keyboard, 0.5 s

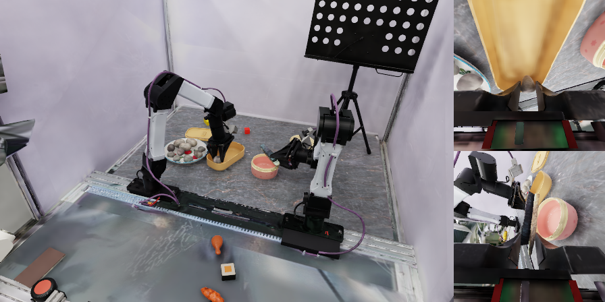R 195 712 1014, -79 18 58, 37 90 22, 32. L -30 769 1085, 19 98 -5, 85 -19 -49, 34. Camera 817, 0 56 83, 100 0 0

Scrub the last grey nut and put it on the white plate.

R> x32 L> d72 r122 w39 i29 q13 l22 x34
